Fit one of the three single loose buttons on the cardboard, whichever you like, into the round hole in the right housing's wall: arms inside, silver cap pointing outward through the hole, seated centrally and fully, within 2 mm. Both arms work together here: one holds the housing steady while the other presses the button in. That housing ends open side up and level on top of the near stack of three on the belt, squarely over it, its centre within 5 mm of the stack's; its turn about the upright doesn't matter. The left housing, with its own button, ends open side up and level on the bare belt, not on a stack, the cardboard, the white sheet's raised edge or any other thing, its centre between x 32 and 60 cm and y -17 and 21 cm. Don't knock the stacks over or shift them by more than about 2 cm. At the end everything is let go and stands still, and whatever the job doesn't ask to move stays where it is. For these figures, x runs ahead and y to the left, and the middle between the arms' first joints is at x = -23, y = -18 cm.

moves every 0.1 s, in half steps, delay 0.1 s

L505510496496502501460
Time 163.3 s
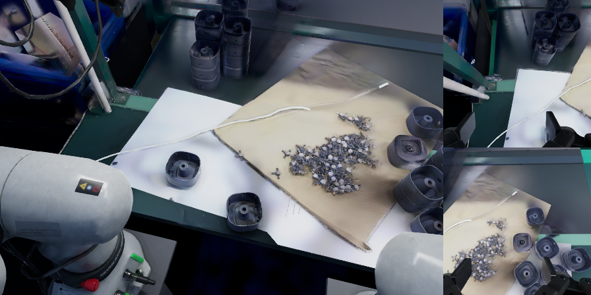C556 R608586345510588547597501476090e556542202 L443590383510590543597500477090e425542235

L507518491494502502460
L520546478487506505460
L532570465480510509469
L549602451469514513484
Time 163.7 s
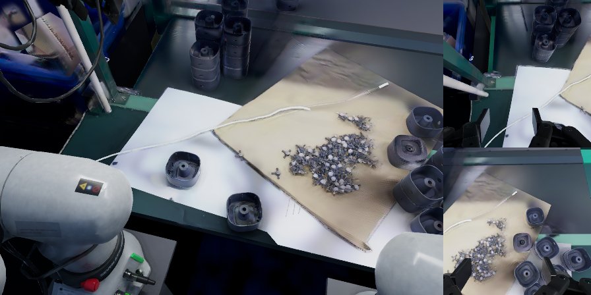C556 R608586345510588547597501476090e556542202 L444595380509592539597500476049e425541236

L560624441463518515493
L569638436457518517500
L572646433455518518500
L573648430453518518500
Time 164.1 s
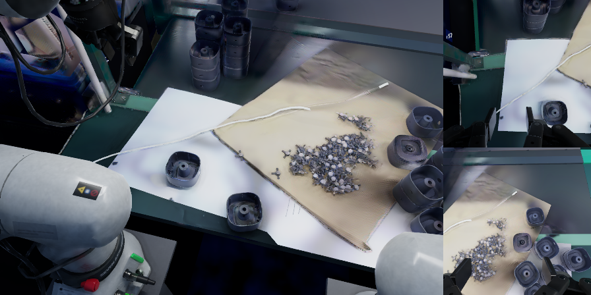C556 R608586345510588547597501476090e556542202 L452614371503598520594504466042e424536242

L573648430451518517500
L574646432451518517500
L573646436453518516500
L569638444457516517500
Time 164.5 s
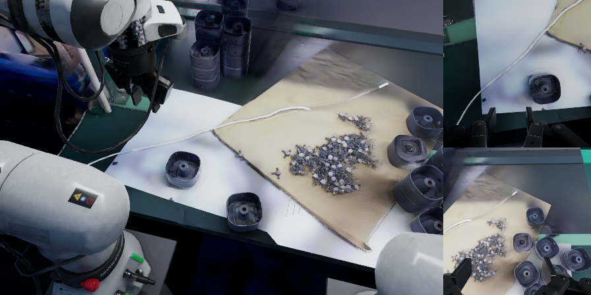C556 R608586345510588547597501476090e556542202 L461636359495600497590503456042e426525258

L564628448459514516500
L557606457464512512500
L553584469470510511500
L543558483479506507500
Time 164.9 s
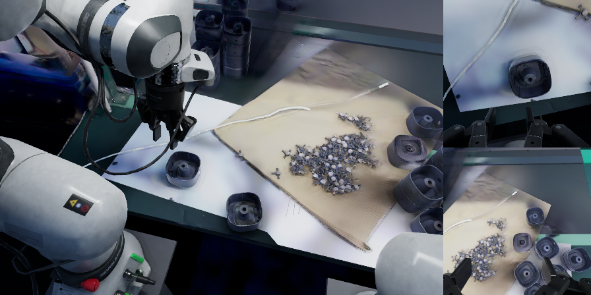C556 R608586345510588547597501476090e556542202 L468655350485596478585501447042e434516281

L537540491485502505500
L529520498490500501500
L523506500
L518498504
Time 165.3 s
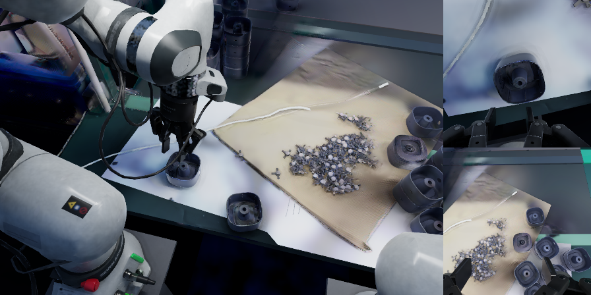C556 R608586345510588547597501476090e556542202 L470660349482595473584500446042e439514290

L516494503
L515494501
L515496501
L513496500
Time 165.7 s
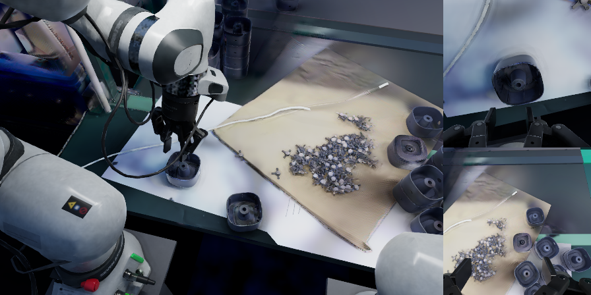C556 R608586345510588547597501476090e556542202 L471659350483595473585500447042e439514291

L508496499
hold
hold
hold
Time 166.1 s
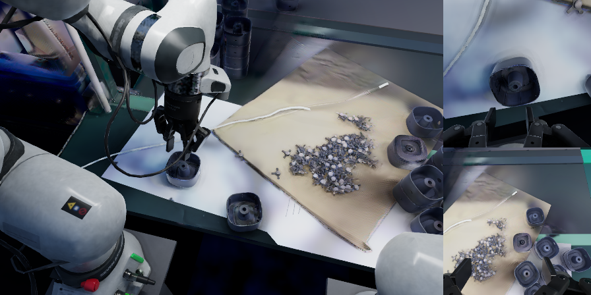C556 R608586345510588547597501476090e556542202 L473659350484595473585499447042e439514291

hold
hold
hold
hold
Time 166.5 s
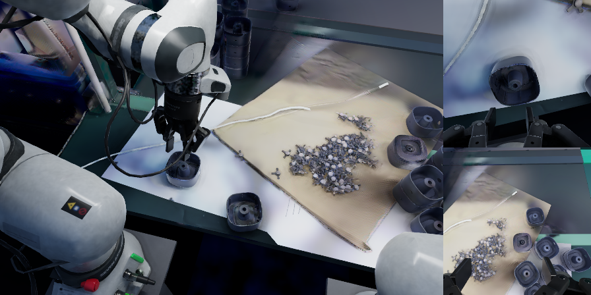C556 R608586345510588547597501476090e556542202 L472659349484595473585499447042e440514292

L501510502
L503520501
L506542504
L509564507
L509576507
L506582506
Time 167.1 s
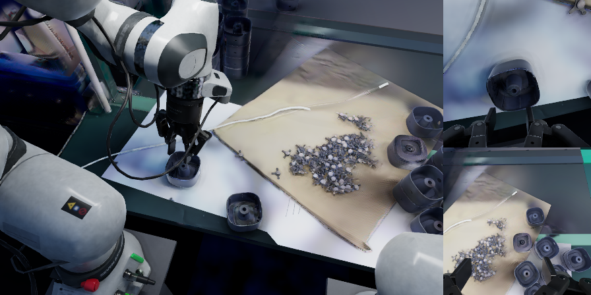C556 R608586345510588547597501476090e556542202 L474664350484595473585499447042e442515298

L504578505
L500570506
L499552509
L497538510
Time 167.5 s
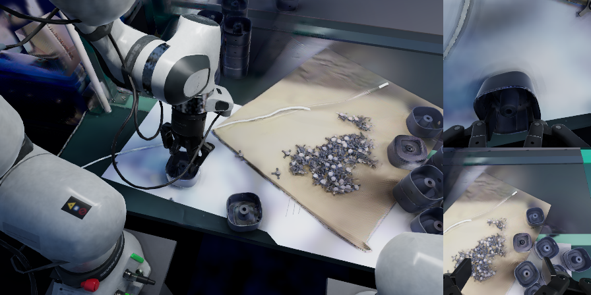C556 R608586345510588547597501476090e556542202 L475675349484594471585498448042e447516308

L496522512
L494512513507504502500
L492504513507504502500
L491502511507504502500
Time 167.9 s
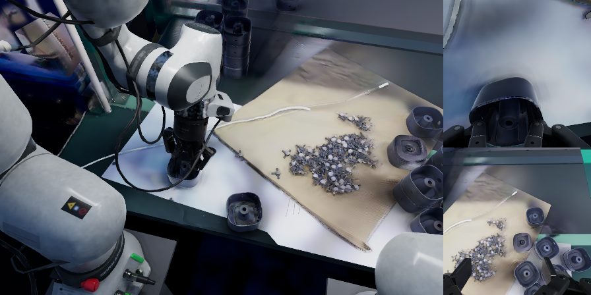C556 R608586345510588547597501476090e556542202 L475678349484594471586498448042e449517313

L491502510506504500500
L491502510504504501500
L490502508
L491502503
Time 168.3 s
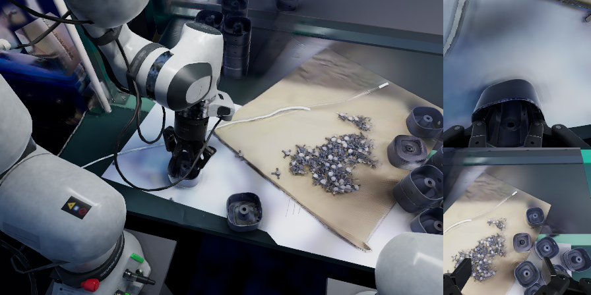C556 R608586345510588547597501476090e556542202 L475678350484595472585499447042e449517313

L492502501
L491502499
L493502498
L495502498
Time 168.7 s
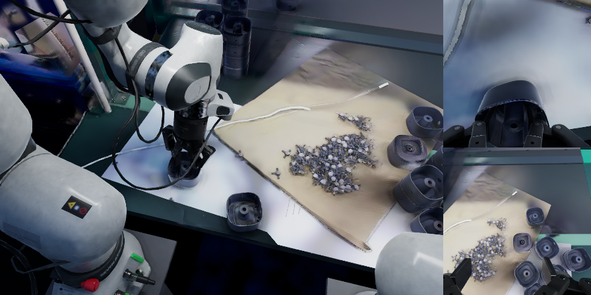C556 R608586345510588547597501476090e556542202 L474678351483595473585500447042e449517313

L497500497
hold
hold
hold
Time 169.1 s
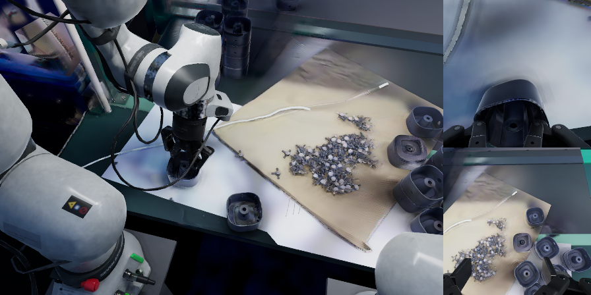C556 R608586345510588547597501476090e556542202 L474678350483595473585500447042e449517313

hold
L502498499502500499460
L502498499502500499460
L500498500500500500460
L499498498500500500474
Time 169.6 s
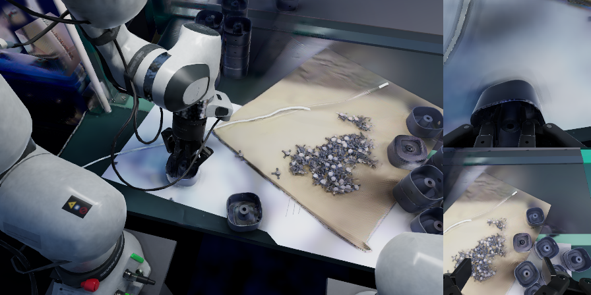C556 R608586345510588547597501476090e556542202 L474678350484595473585500447025e449517313

L500498500500500500475
L500498500500500500475
R496504501500498500460 L500486500500500500475
R492508501497494499460 L500472500
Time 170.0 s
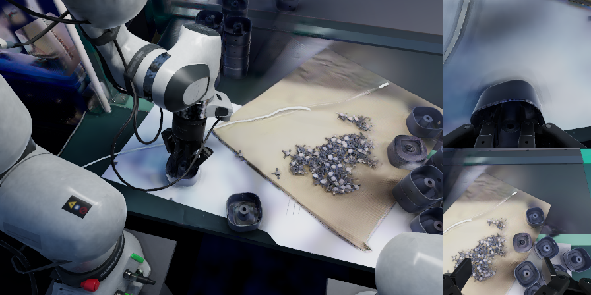C556 R608586345510588547597501476090e557542202 L474678350484595473585500447025e449517312

R480520503495486498460 L501440502
R470530504494478496460 L499410503
R451546506491466493469 L495392527502494499490
R439558508489458491478 L491382552501488497490
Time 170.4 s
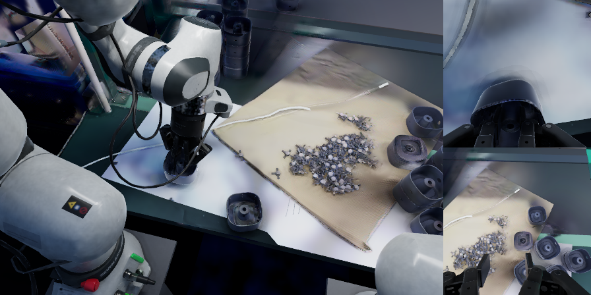C556 R605590345508589545599499484037e559542202 L473671351482595473585501447025e446516306

R431566509486452490491 L478390595501476496490
R427572510486448490500 L467402630499466496490
R428574512485446488500 L456414655497462497490
R428576512485444488500 L452422667495460498490
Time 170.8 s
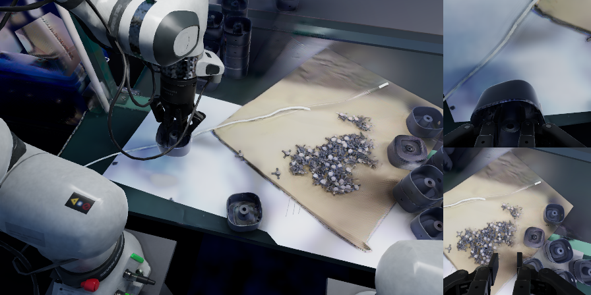C556 R594600346501592540599494509028e565541202 L468655366488596474592501461025e441514300

R430578512485444488500 L455430675493462498490
R432578513483444487500 L458438678492462501490
R432578513483444487500 L469452684492466501490
R432576513483442487500 L477464690490468501490
